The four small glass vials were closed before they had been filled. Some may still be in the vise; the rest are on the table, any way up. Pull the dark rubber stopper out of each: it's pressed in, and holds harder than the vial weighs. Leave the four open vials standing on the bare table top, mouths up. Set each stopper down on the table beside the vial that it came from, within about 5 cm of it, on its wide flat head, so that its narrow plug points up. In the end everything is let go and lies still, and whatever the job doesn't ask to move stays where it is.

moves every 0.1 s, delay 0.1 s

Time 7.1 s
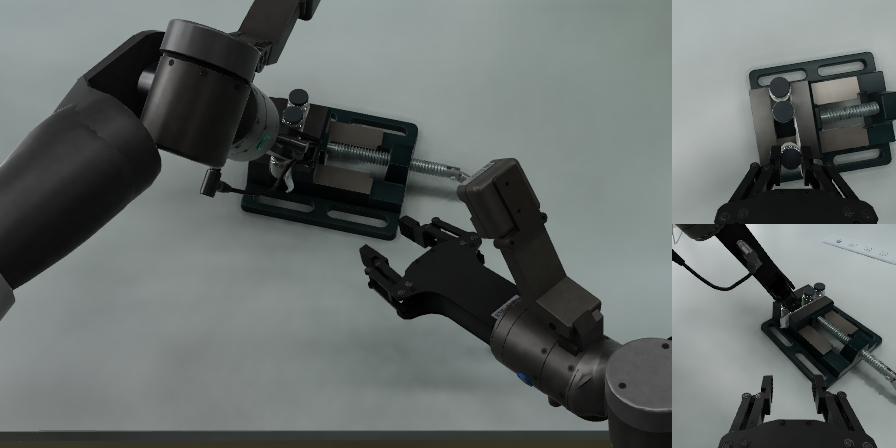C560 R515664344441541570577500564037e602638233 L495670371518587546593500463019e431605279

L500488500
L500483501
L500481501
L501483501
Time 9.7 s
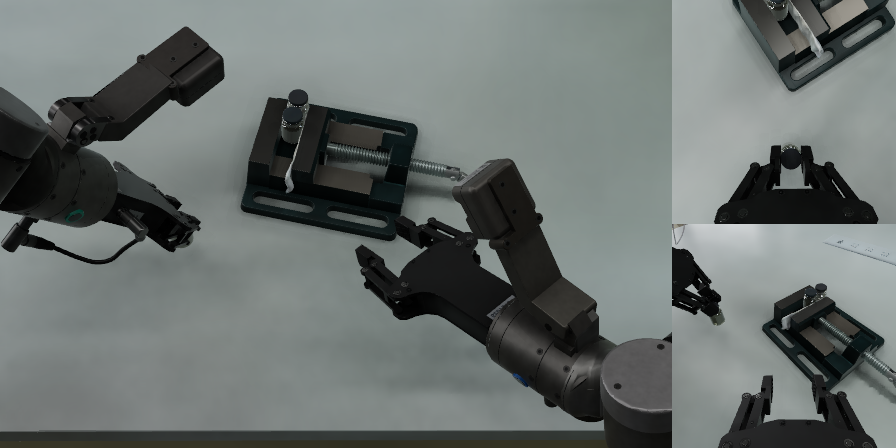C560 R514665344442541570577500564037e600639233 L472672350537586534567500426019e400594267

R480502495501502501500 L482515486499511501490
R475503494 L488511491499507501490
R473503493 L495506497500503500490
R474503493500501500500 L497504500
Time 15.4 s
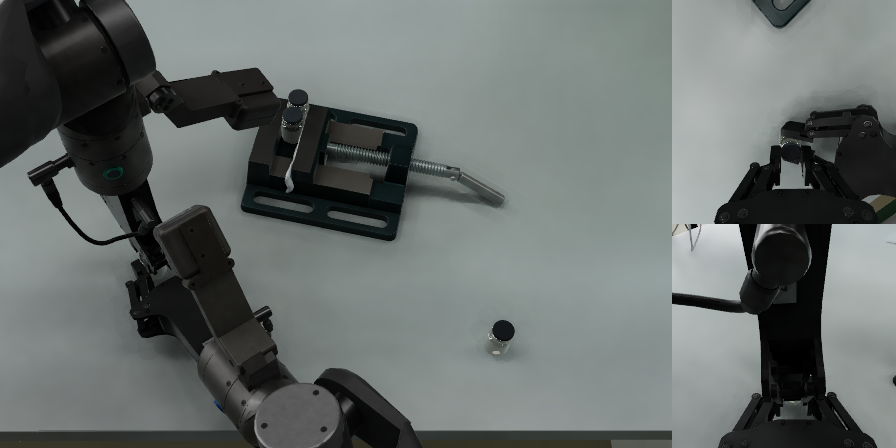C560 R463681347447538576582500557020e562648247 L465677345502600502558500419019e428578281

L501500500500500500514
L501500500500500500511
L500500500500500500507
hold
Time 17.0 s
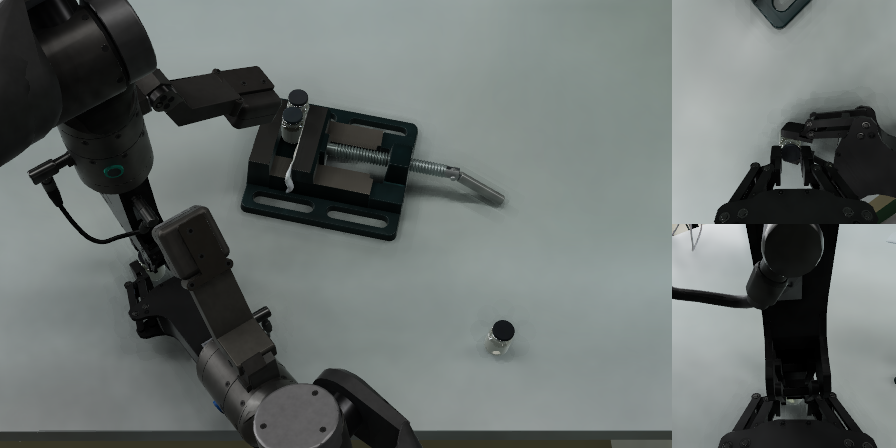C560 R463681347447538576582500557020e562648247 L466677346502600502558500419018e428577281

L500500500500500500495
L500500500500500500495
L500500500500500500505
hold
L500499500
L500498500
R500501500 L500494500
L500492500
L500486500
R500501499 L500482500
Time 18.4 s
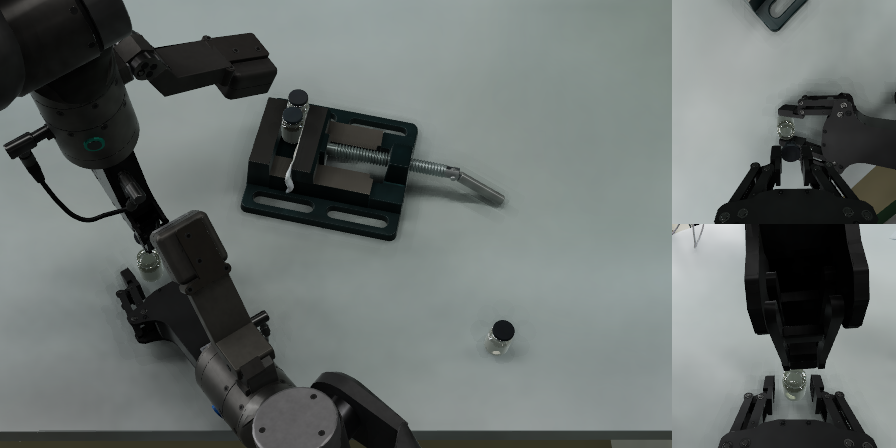C560 R463682346446538575581500558035e563648248 L467666345509600505556499417018e422571278

R509484495499500504500 L507486492509506484500e459494481
R513476491498499508500 L508489492508506484500e463499481
R521473490495499511500 L505494492507506486500
R524471489494498514500 L507496493507505486500
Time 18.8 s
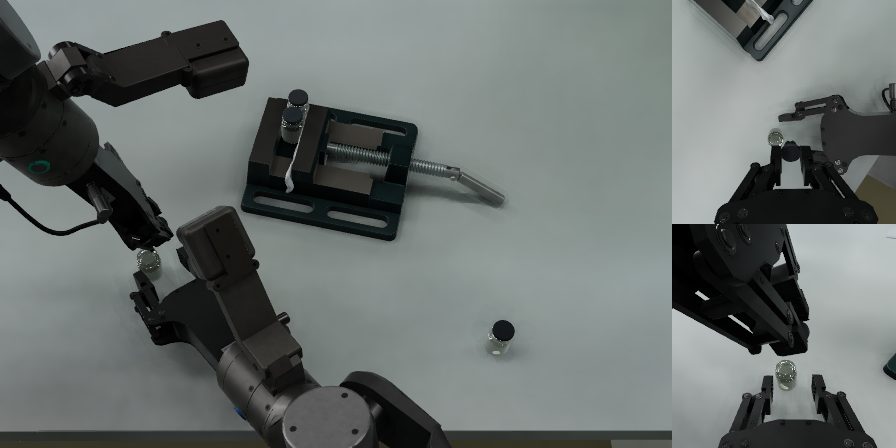C560 R468676343443539572580509559037e570648245 L471659343533593517547499412018e406570270

R521475493496499512500 L505500494505503490500
R522478494495499514495 L506500494506504489500
R524477493492497517495 L510497493508506486500
R529477497492498518500 L509499492508506485500
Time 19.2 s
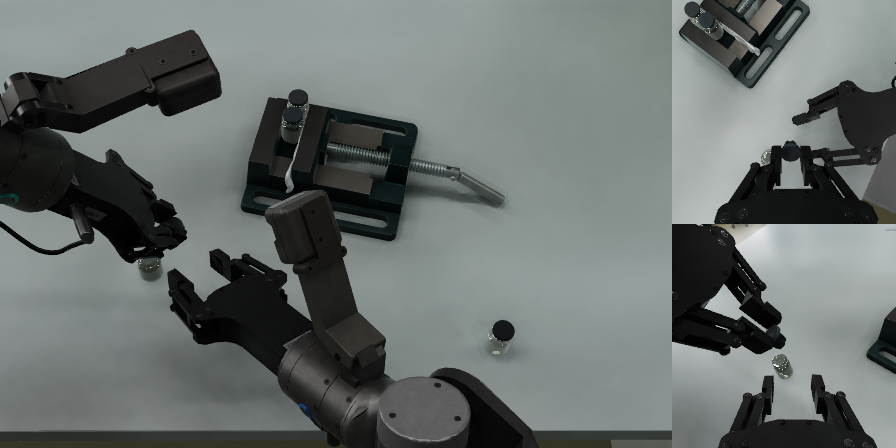C560 R478669339433534566574532559033e580648240 L475657341551583523540501409018e397574264

R527477499492498518500 L511499492508506484500
R524480499492498518500 L511500492507506484500
R524481501492499518500 L511500492507505485500
R521483501491498518500 L511501493508505485500
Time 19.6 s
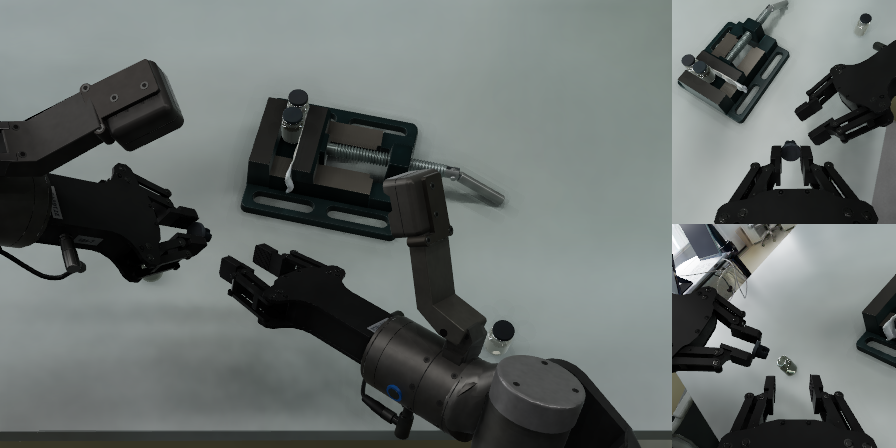C560 R487661338423523559560557556032e587647236 L480655339570566528533505406018e391580260

R519486503491498516500 L511501494508506485500e493524494
R513490504495500510500 L505504496504503491500e496518496
R510491503495500510500 L504503497503503491500
R509490501494498514500 L506500498506504488500
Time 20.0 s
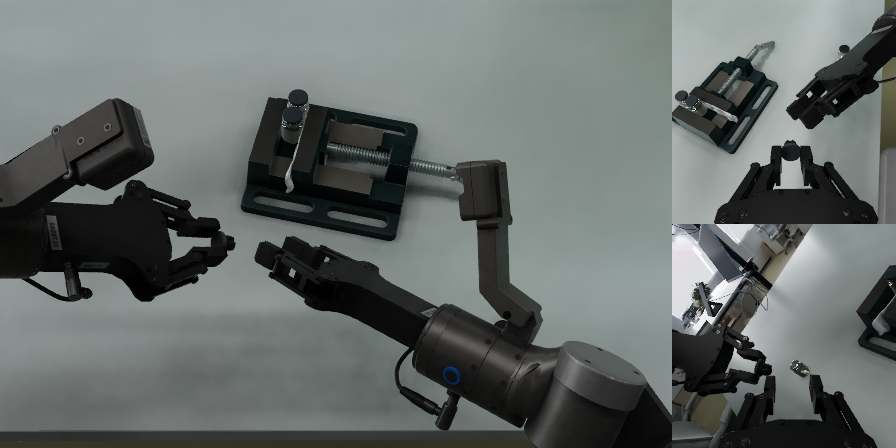C560 R492658338417515554547573550032e589646234 L485654337582549528527509404018e390587258

R509492503495499510500 L503504498504503491500
R507493503495500510500 L504505497504503491500
R505490502494499513500 L507500498506504489500
R505493503494499511500 L505504497504504491500
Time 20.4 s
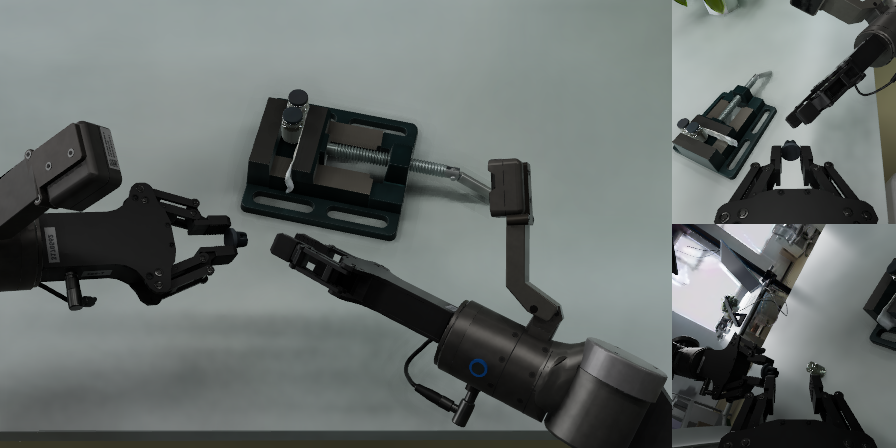C560 R495655338414506551532584544032e589647233 L487653337590533527523514404018e391592259

R504493503494499513500 L504504497505504489500
R503491502492498516500 L505502498508505486500
R502493502491498517500 L504505497508506485500
R502493503491498518500 L504505498507506485500
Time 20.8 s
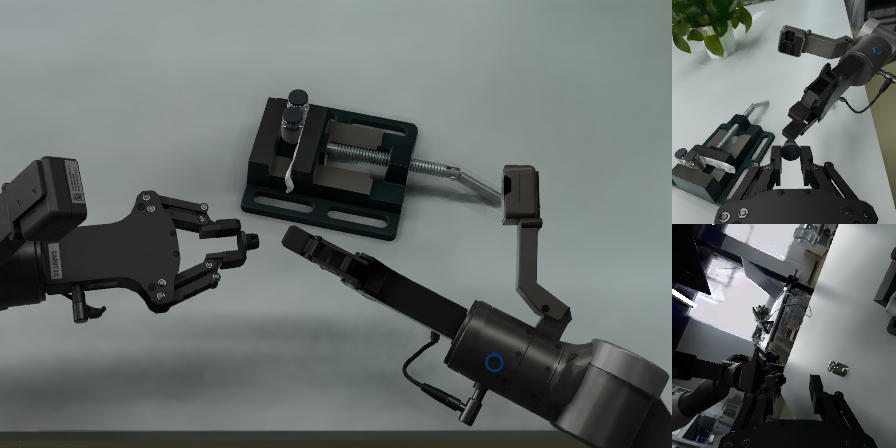C560 R496653338412496548515592536032e586648234 L489652336596516523520520404018e394599261

R500495503492498515500 L502506499506505488500
R500497503494499512500 L501506500505504490500
R500495503498500507500 L500504501503501495500e510519499
R501496503 L500505500e502510497
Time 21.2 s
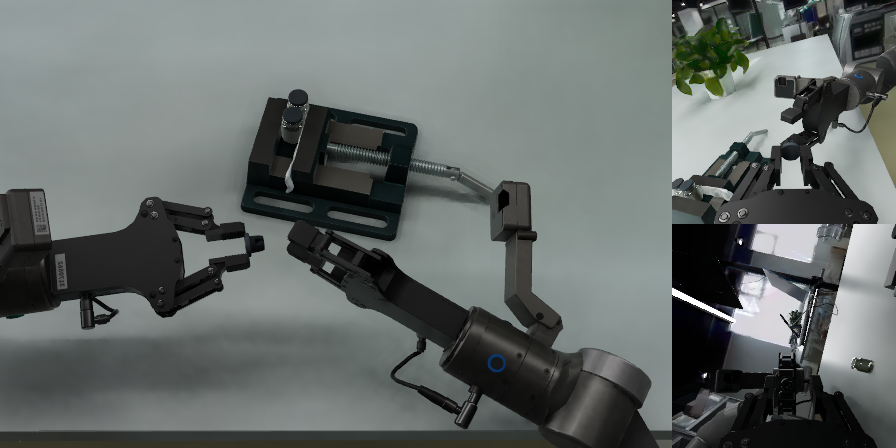C560 R496653338413484547496597525032e583649234 L490653335599498516516526405018e401609263

R501496503
R500495502 L499502500
R500495502 L500502500
R500495502 L500502500
R500496502
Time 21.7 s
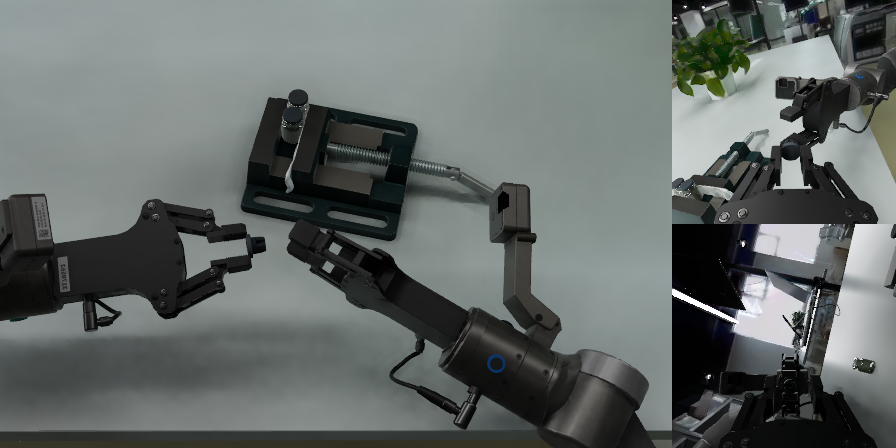C560 R496652339413483547495597525032e582649234 L490653335599497517517526405018e401611263

R500497501
hold
hold
hold
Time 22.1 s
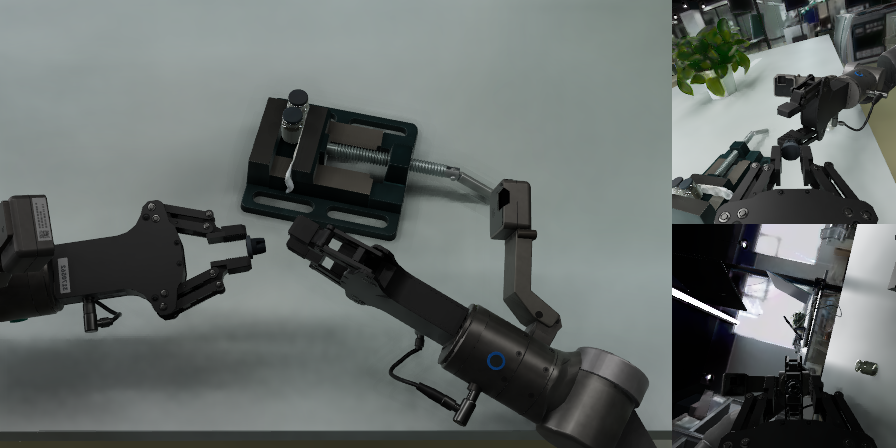C560 R496652339413483547495597526032e582649234 L490653335598497517517526405018e401611263

hold
R495501500
R489502499
R483503497
R483503496
R487503496
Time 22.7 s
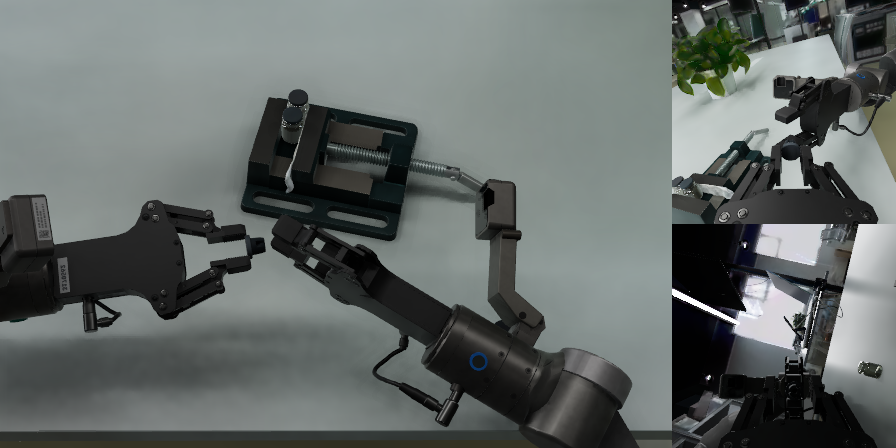C560 R492652339413483547495596526032e580650235 L490653335598498517517526405018e401611263

R491502496
R495502497499500499475
R497502498499500499475
R499501498500500500485
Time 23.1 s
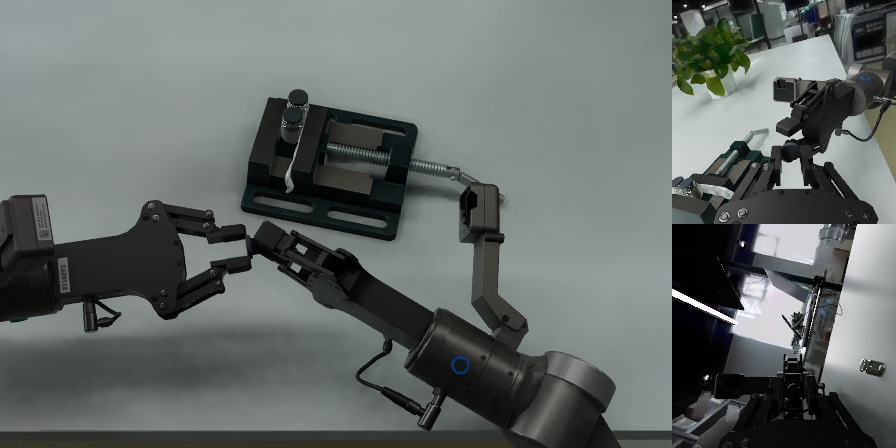C560 R489652338413484547496597525011e579650234 L490653335599497517517526405018e401611263

Le500505497
L499501500500500500514e500505497
R498501498 L498501499499500499512
R499501499 L496500499500500500508
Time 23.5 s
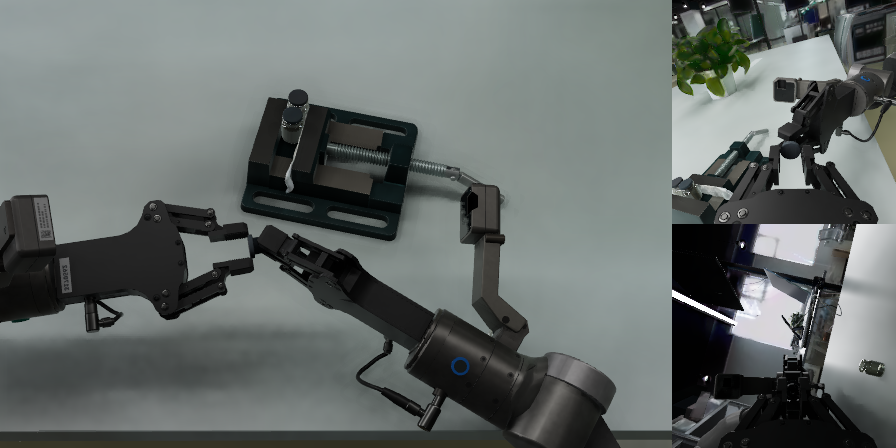C560 R490652338413484547496597526011e579650234 L490653335598497517517525405028e400612262

R501501499 L495500499
R503501499500499497500 L489497501499499502500
R505501498501499493500 L484494502497498504500
R504498496504499487500 L482487510494494508500
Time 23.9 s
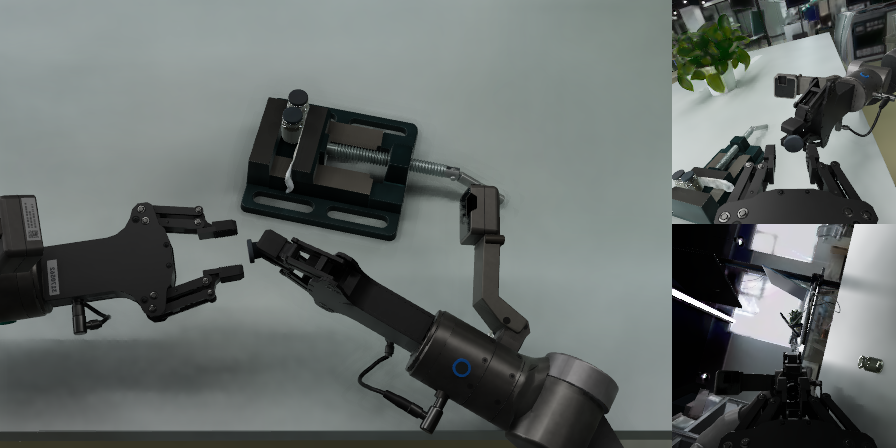C560 R490653337412488546500597526011e581650234 L486653335598501519518524405029e397609260

R501496494505499482500 L483482515492492510500
R498497493506498481500 L488477517493492511500
R496497493506498481500 L493479517493493511500
R493501495505498481500 L499480518492493511500e491482495
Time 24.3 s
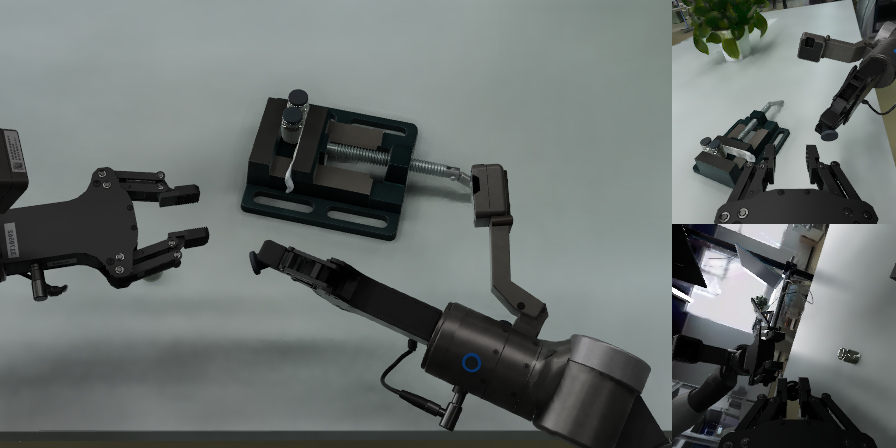C560 R490654334411508545525591533011e586648234 L480648342594519529527514405029e391600257

R490501496506498481500 L502483520492492511500e495485498
R487506499506498480500 L505483521493492511500
R485509501506498481500 L507486521493493511500
R482511503505497481500 L511489522493493511500
